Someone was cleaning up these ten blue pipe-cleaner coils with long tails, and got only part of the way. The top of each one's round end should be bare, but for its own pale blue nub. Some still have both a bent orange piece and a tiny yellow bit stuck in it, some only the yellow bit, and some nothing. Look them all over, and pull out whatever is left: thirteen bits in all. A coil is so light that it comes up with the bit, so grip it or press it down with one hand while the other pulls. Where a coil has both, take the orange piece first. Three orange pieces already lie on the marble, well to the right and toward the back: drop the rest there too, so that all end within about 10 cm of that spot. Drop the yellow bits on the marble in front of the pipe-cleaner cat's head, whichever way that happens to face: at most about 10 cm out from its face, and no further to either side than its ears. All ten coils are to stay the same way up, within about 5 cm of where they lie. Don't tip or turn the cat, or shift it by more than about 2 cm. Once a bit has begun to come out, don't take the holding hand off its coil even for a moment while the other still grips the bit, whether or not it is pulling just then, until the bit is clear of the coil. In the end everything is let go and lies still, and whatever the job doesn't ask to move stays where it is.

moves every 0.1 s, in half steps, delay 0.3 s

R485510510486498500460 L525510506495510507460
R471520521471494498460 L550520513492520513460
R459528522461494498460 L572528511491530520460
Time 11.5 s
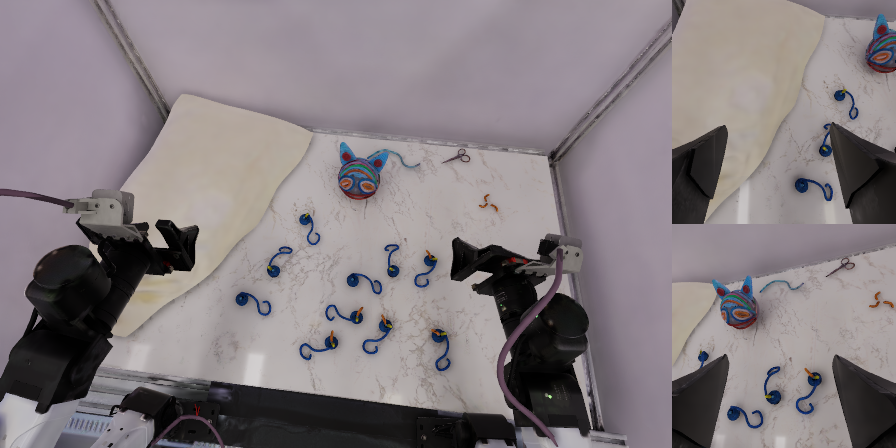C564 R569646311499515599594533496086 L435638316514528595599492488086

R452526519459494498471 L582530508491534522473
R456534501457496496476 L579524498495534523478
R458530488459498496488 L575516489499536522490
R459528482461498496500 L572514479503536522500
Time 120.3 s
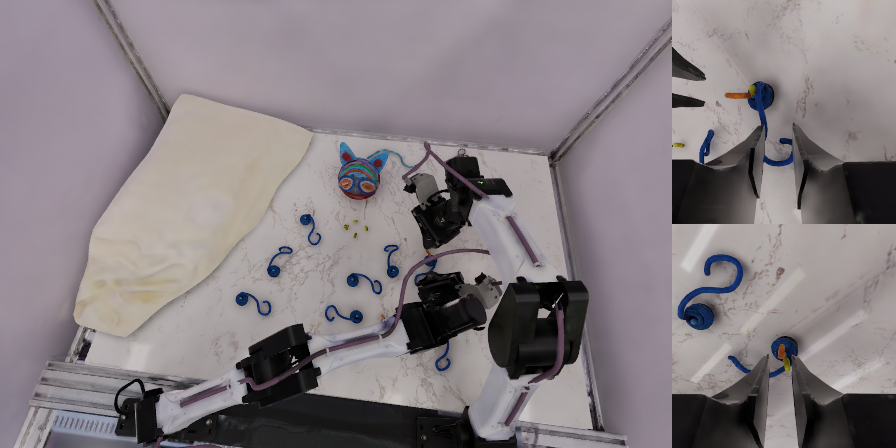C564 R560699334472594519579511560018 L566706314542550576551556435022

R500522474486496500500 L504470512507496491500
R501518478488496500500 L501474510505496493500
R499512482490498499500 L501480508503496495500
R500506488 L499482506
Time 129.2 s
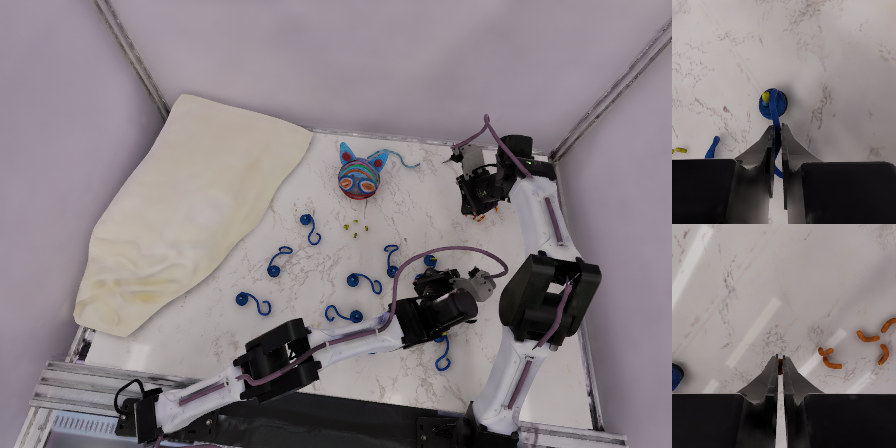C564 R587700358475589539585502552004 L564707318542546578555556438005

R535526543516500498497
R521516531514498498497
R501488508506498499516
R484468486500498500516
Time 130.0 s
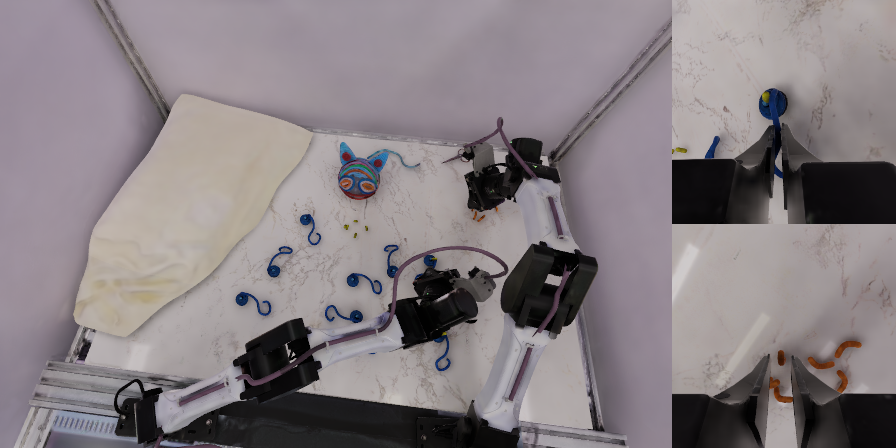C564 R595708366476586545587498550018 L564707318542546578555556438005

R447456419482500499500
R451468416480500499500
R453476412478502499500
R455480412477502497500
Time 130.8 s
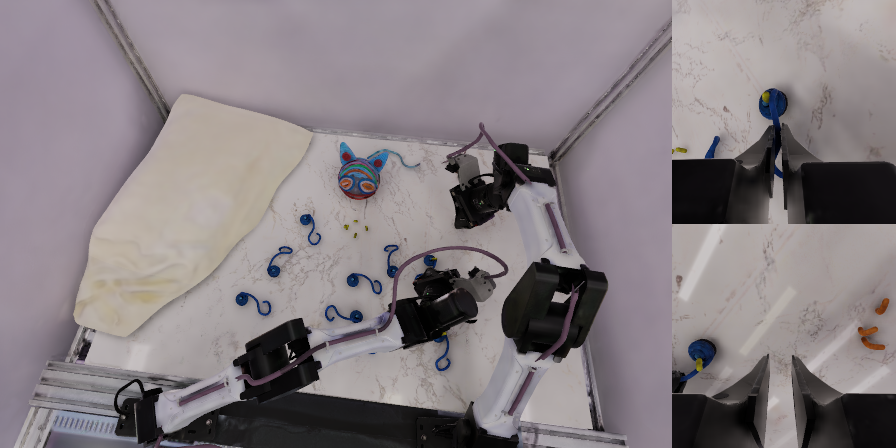C564 R580698347471591529585510552018 L564707318542546578555556438005

R464498433484502498500
R469506444486502498500
R477506455487502496500
R483508470493502495500
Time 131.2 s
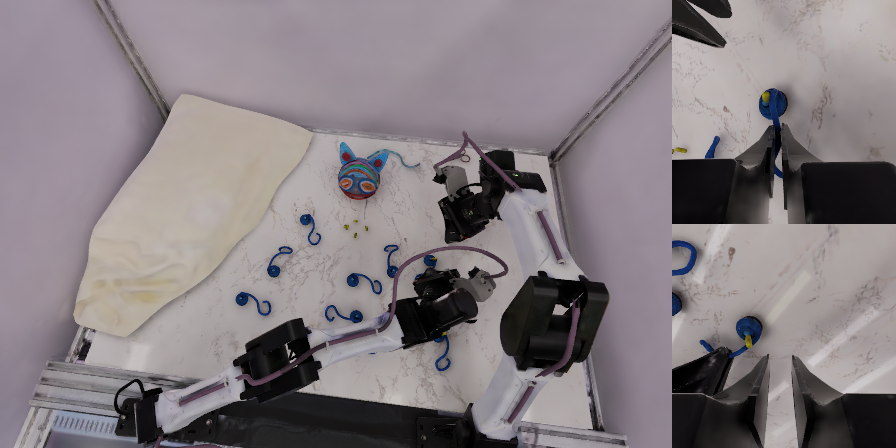C564 R572696336470593521584516552018 L564707318542546578555556438005

R491510481497502494500
R496514484
R497512492
R496512499503502495500
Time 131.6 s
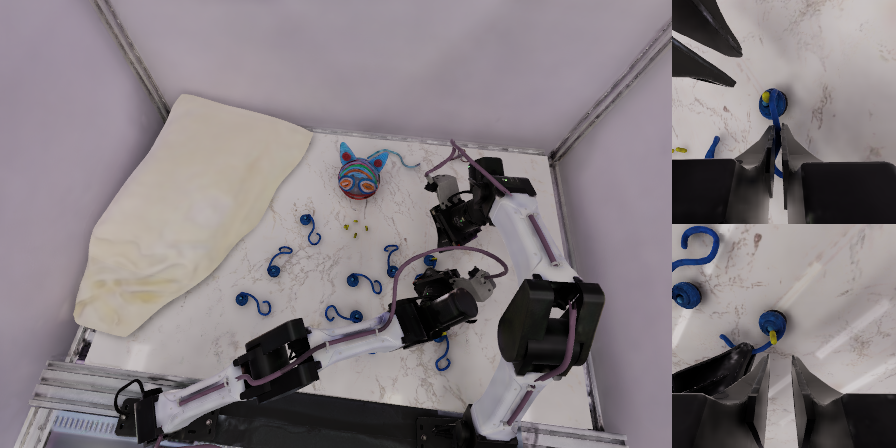C564 R568698331469594515584520551018 L564707318542546578555555438005

R494512499503502495500
R496514499503502495500
R497510496
R499506496
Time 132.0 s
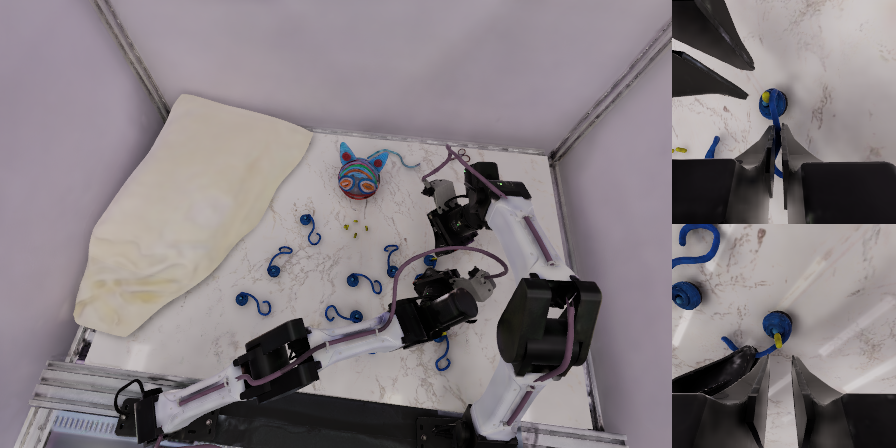C564 R567701330469594514584520551018 L564707318542546578555555438005

hold
hold
R501500496
R501498496
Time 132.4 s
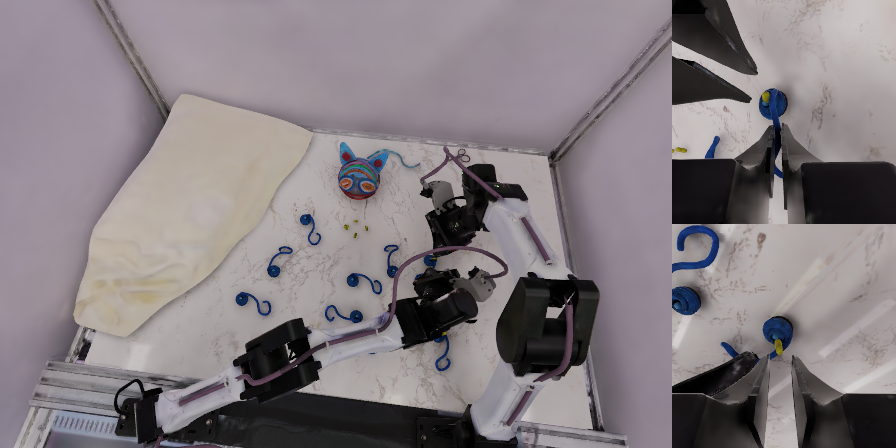C564 R566702330469594515584520550018 L564707318542546578555555438005

R502494500
R502494502
R502496500
hold
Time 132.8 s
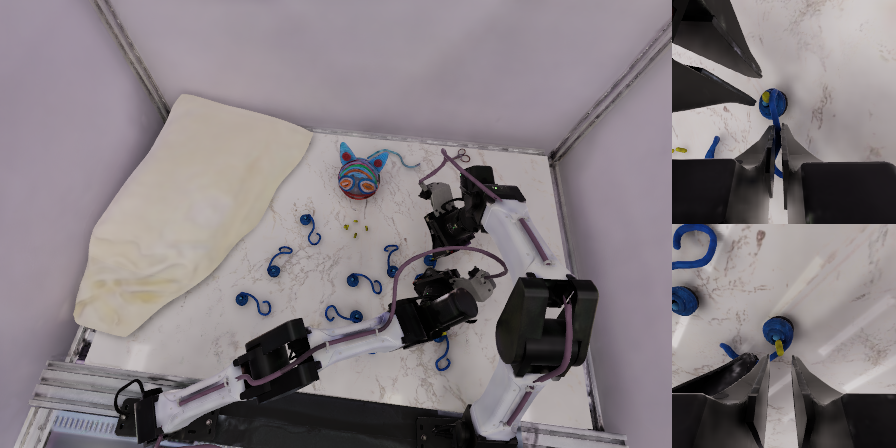C564 R566703329470594514584519550018 L564707318542546578555555438005

hold
hold
hold
hold
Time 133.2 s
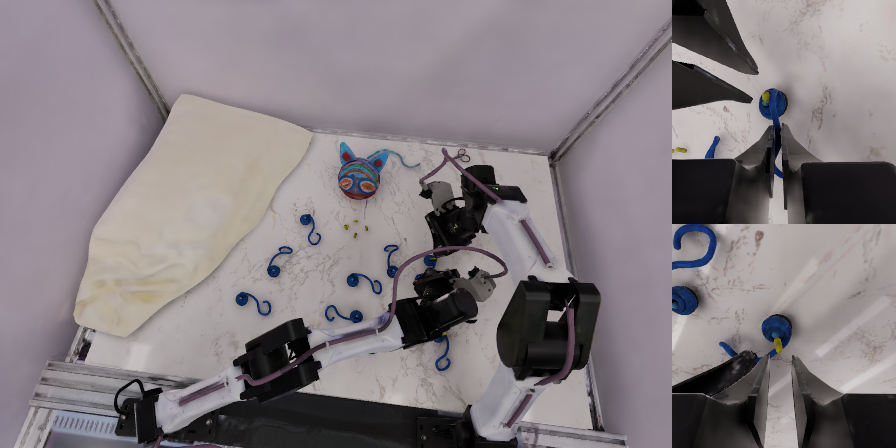C564 R566702330471594516585517550018 L564707318542546578555555438005

R494510501
R490516501
R488520500
R490524501
R494524503
R499526504
R499522504
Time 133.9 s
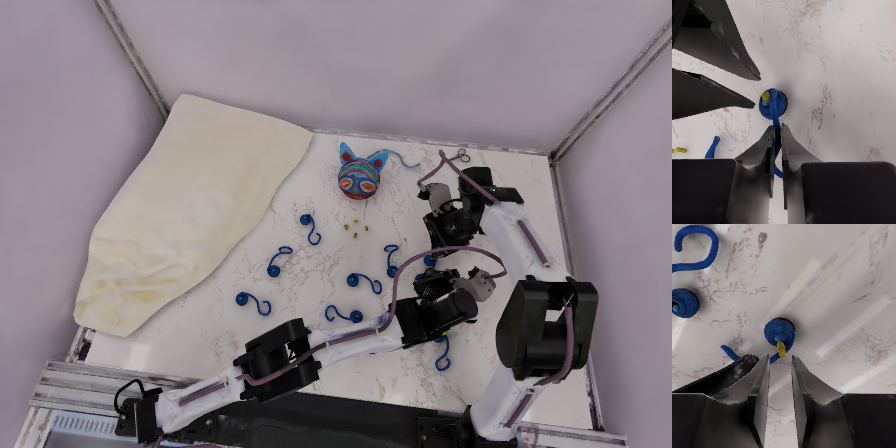C564 R565703329471594516585518550018 L564707318542546578555555438005

R498522502
R500522502
R500520500
R500518500
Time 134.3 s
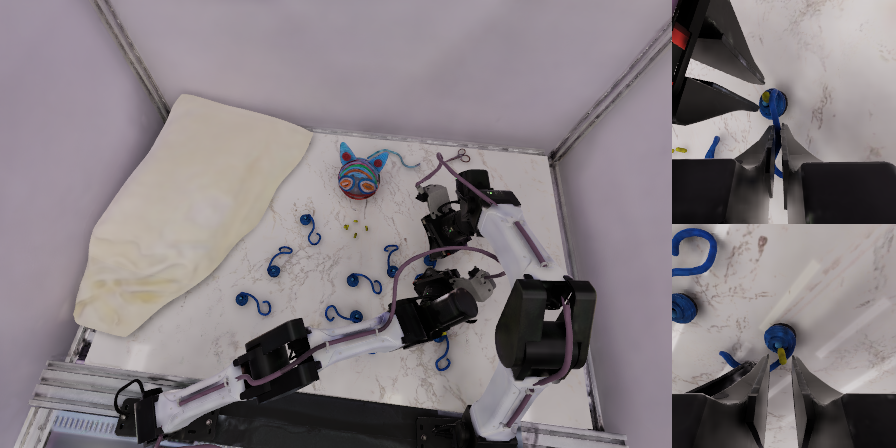C564 R565705330471594516585517550018 L564707318542546578555555438005

R500518500
R500516500
R500516500
R500516498
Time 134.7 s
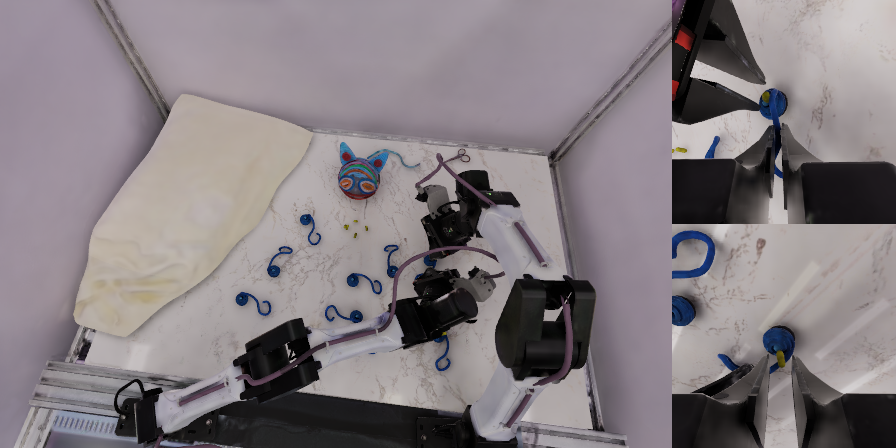C564 R565705330471594517585517550018 L564707318542546578555555438005

R500516498
R500514498
R500508498
hold
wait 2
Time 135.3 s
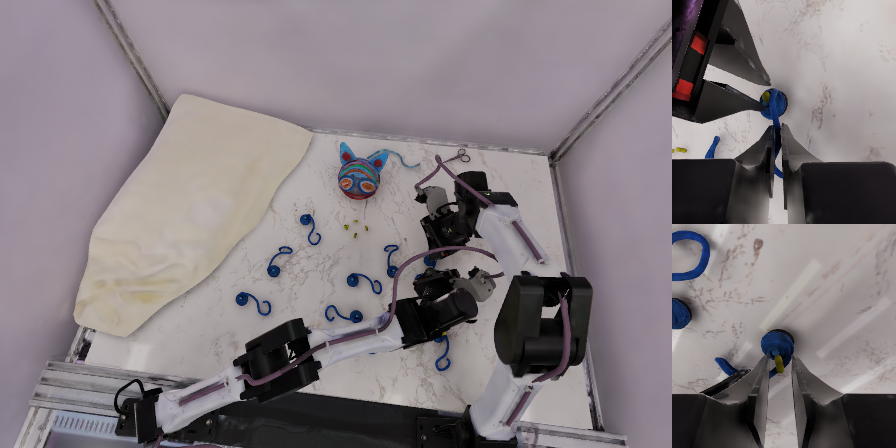C564 R565707330471594516585518550018 L564707318542546578555555438005

R500498500500500500481
R500498500500500500481
R500498500500500500489
hold
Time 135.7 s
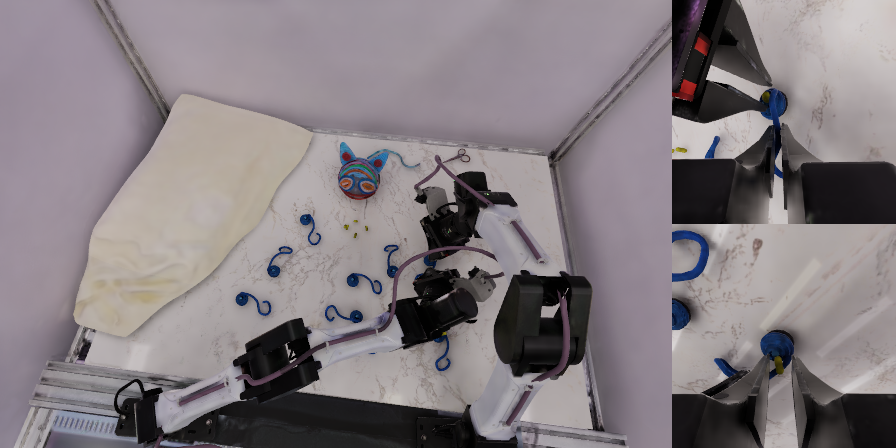C564 R565708330471594515585518550015 L564707318542546578555555438005

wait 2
R500490500
R500482500
R500470500
R500458500
R500446498
R500438498
R500448498
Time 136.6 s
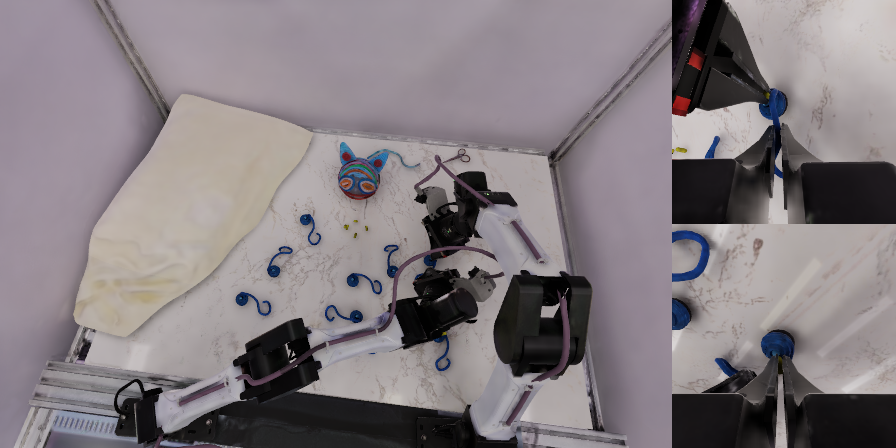C564 R565707330471595515585518550004 L564707318542546578555555438005

R500456500
R500464500
R500466502
R499466504506500499496
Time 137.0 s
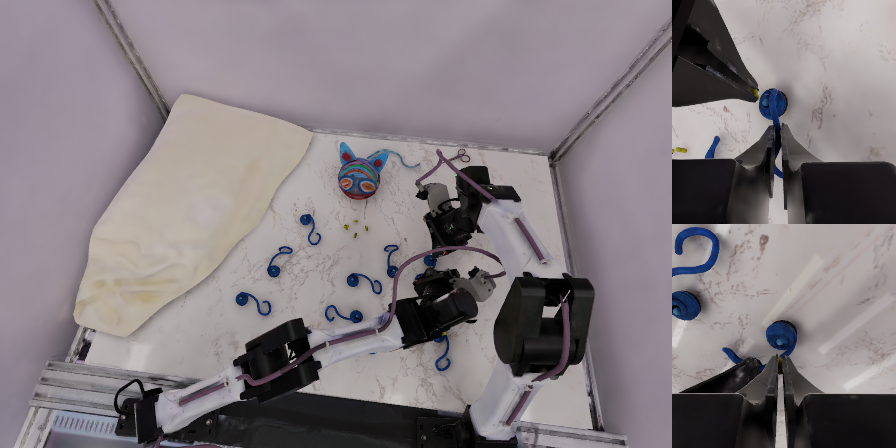C564 R565703329471595514585519550004 L564707318542546578555555438005

R499466506508500499496
R499468506508500499496
R501474506506500501496
R501486504
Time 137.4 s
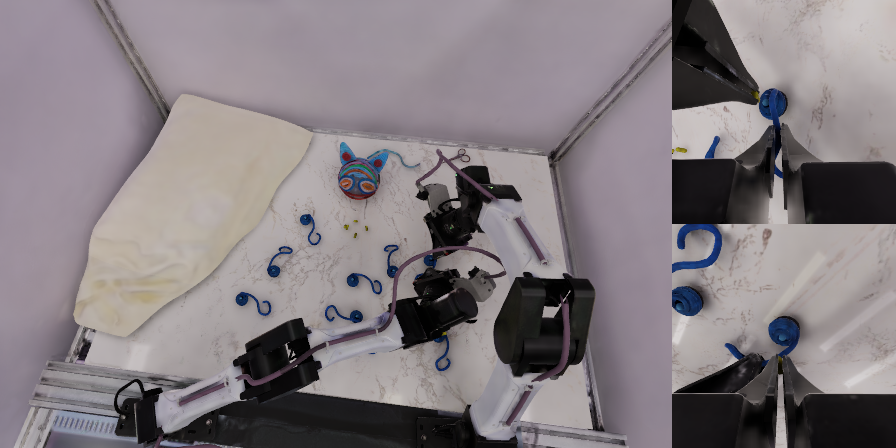C564 R565703329471595512585519550004 L564707318542546578555555438005

hold
R500506498
R499508496
R500508498
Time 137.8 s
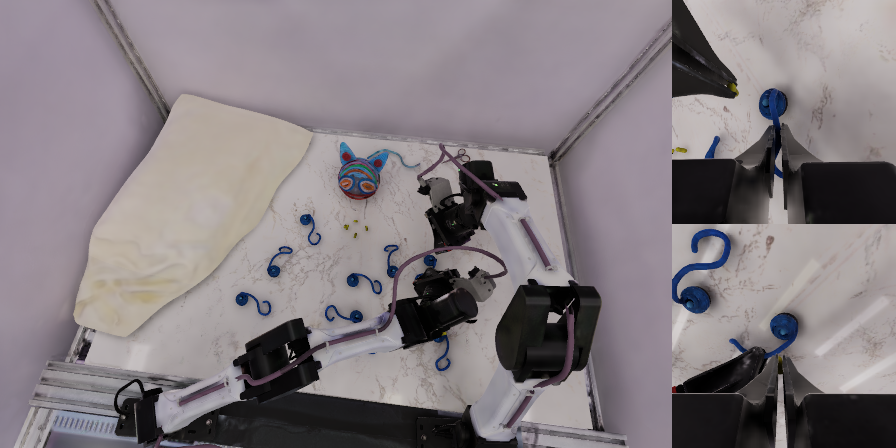C564 R565698330472594516585517551004 L564707318542546578555555438005

R500508498
R500506498
R500508498
R500506498
R498506498
R498506498
R492500503502502500496 L500498500500500500527
R489492508504504499496 L500498500500500502527
R482486515508506501496 L500498500500500502523
R475480522512508500496
R464476532516510500496 L504488497
R457472539520514501496 L507480495
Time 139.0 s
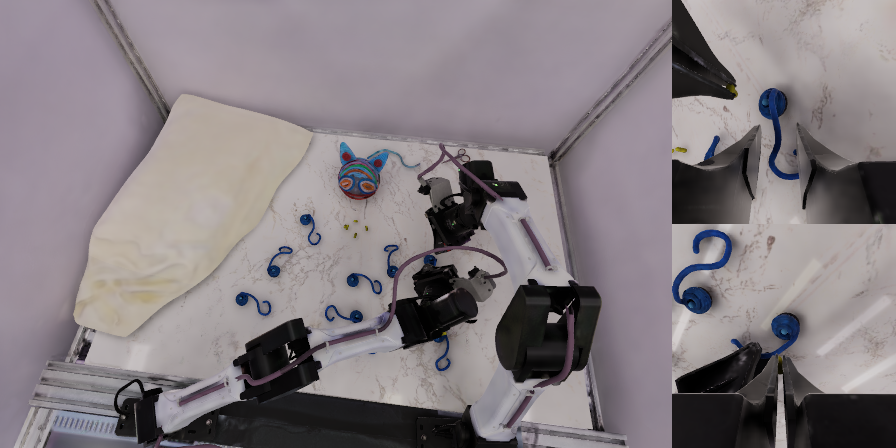C564 R564698330471594516585518549004 L564707318542546578555555438030

R443470551529520502496 L512462488
R434470562535526501496 L515448482
R442472559533526501496 L515452478
R441474563535528503496 L505456469500500502500
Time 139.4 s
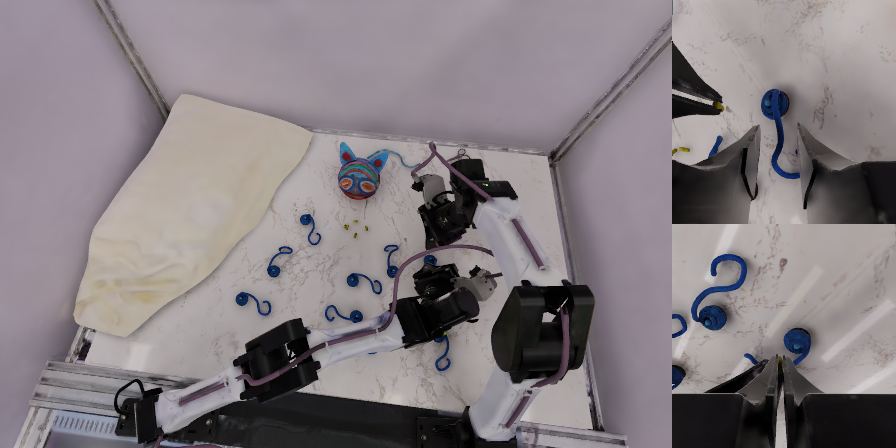C564 R559698333470593520587517547004 L565705318542546578555556438030

R443478567537530503496 L494468462497502507500
R438480570539534504496 L476482463495502507500
R430478573541534506496 L465472467494504503500
R427476578546536509496 L455462468495504497491
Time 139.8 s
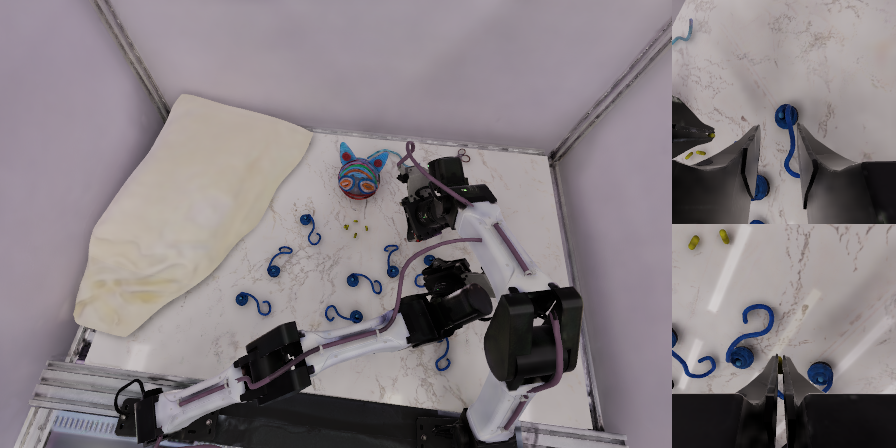C564 R548697338471590533590514540004 L568696317544544578557554438030

R429478579546538509496 L459448468497506490491
R431488581546540511496 L463450471497508482494
R431496583546540513496 L464462473497510480500
R439508578542538512496 L466474477497510480500
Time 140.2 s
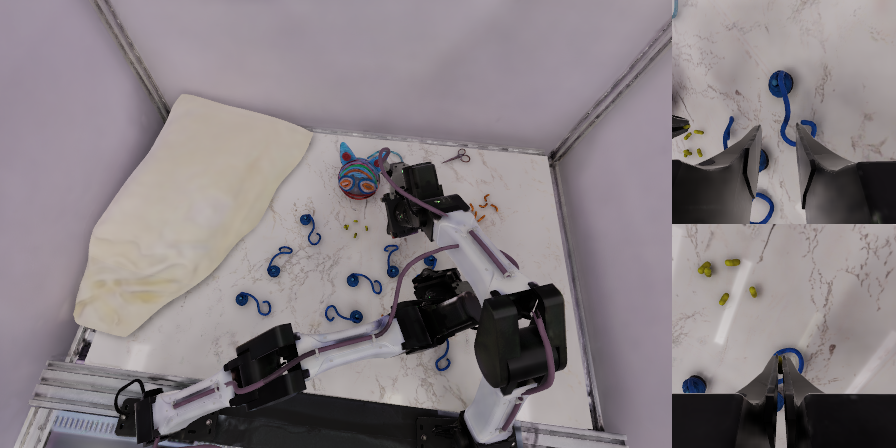C564 R537699344473585546594513531004 L560699312540551576551556435025

R454526572536532509496 L473482480497510480500
R465538564529528508496 L480484485499510480500
R483538549523522505496 L485486482499508480500
R496532539519518503496 L487484478497508482500
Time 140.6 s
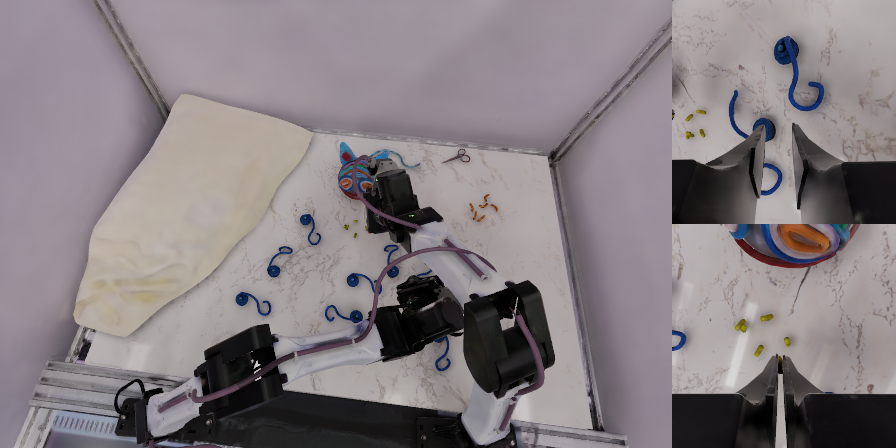C564 R525699351476574562597514521004 L552698308544553573550553432022

R505498507507508495516 L491472469498508484500
R511468478496502488516 L490464459496506486500
R514452456487496484514 L492458457496506486500
R517440437481492481500 L494456448494506489500
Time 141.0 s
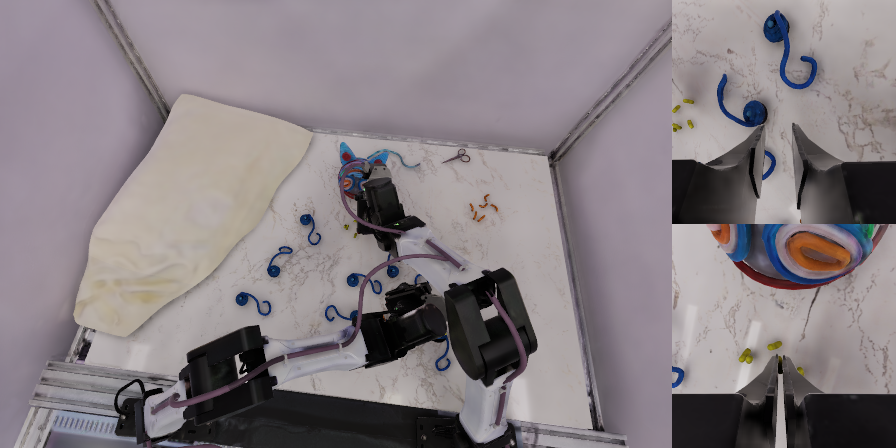C564 R522706355479570568598515515004 L547701305547553570549550429022

R516426433483488478500 L494462444495506493500
R517430427480486477500 L490468445493506497500
R520446416474484476500 L482478446492506499500
R523460410470482476500 L476482447492504503500
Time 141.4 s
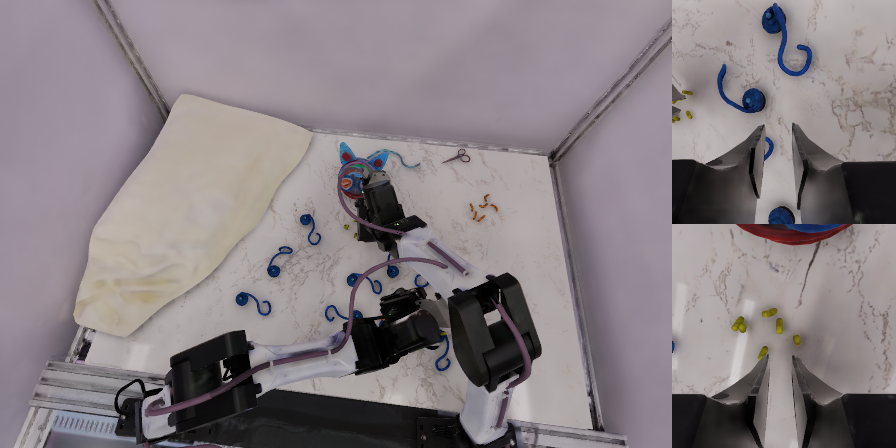C564 R524706347482579559598512515018 L545698300550553568550546427022

R527464407468482476500 L476486447492504503500
R528466405468480476500 L476488447492504503500
R526462405468480478500 L474490447492504503500
R526464405468478478500 L470494450493504505500
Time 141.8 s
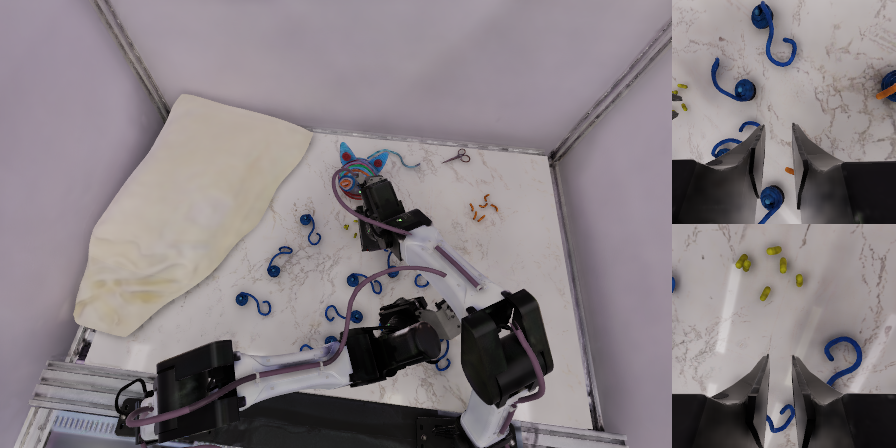C564 R526700335486588545598505521018 L544694294552555566549544425022

R528466405467478479500 L470494450492502503500
R528468405465478479500 L468498450493502505500
R530468403465478481500 L468500450493502505500
R528470403465478481500 L469504452493502505500
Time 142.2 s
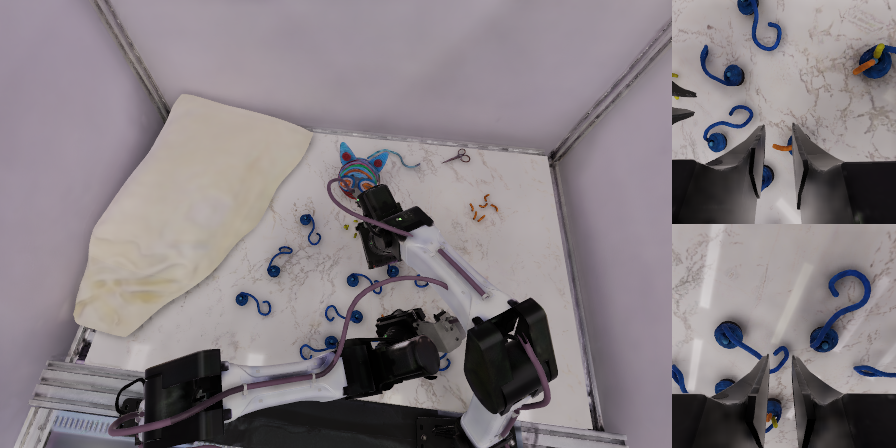C564 R529699320491596526596501528018 L542693287552558563547542422022

R528472403465478481500 L467506454495502505500
R522474428476482485500 L473504466
R517486439478484487500 L474510474496502503500
R514498447482486489500 L477512479
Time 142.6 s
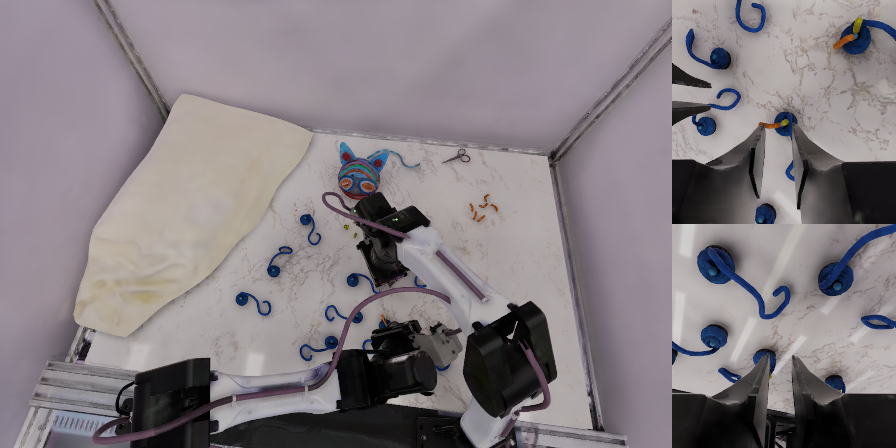C564 R533697307498600506593499536018 L539694281552561560546540420022

R511506450482486489500 L477516481
R511510454484488490500 L485510482498502500500
R509514464487490492500 L494508487
R506518475491494493500 L497506494
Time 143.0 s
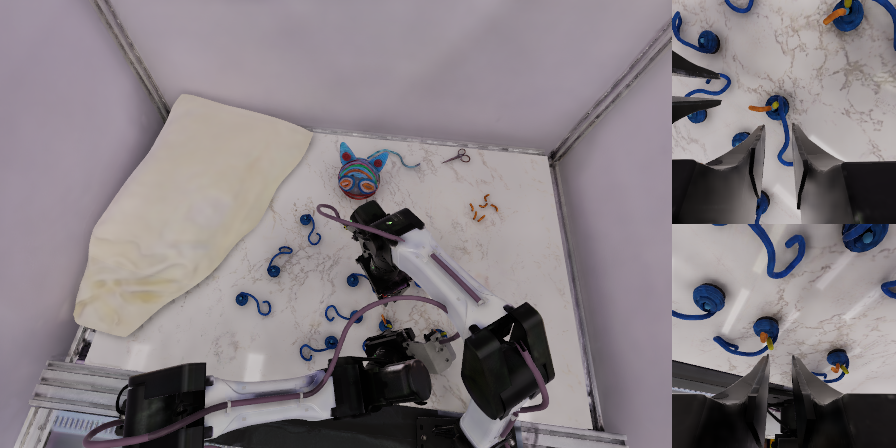C564 R534697299502600495591500541018 L535697278550564559544539420022

R504520483495494493500 L495510497
R502524486497494494500 L496512499
R500526488497496494500 L498510502
R501526492497496494500 L499512504
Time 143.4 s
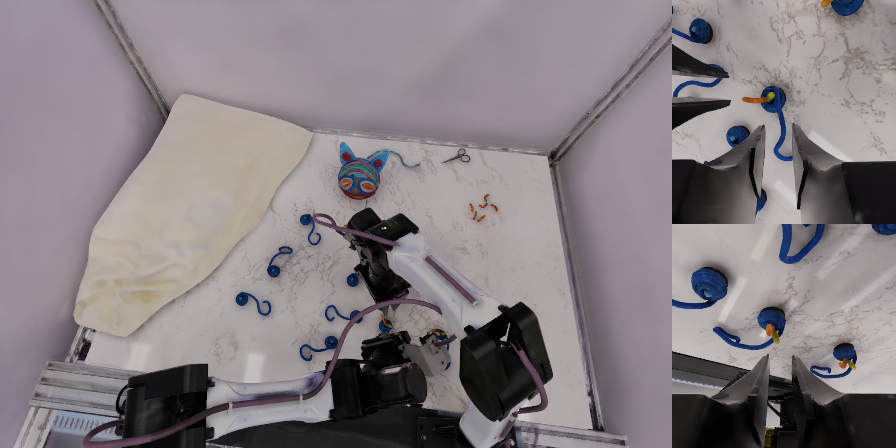C564 R534698295504599490590501544018 L534699277549565558544539419022

R499526494 L499514504
R501522496499498494500 L498512500
R503520493497498494500 L498510502
R503516495497498494500 L498508502
